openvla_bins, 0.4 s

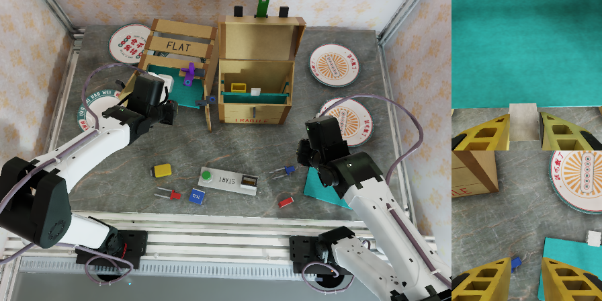R 231 -3 749, 7 -19 98, 99 17 -4, 28. L -180 -135 834, 13 -31 94, 98 18 -7, 26. Camera 844, -1 -32 -95

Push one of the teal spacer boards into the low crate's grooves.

128 128 128 128 128 128 75 131 113 136 124 127 127 0
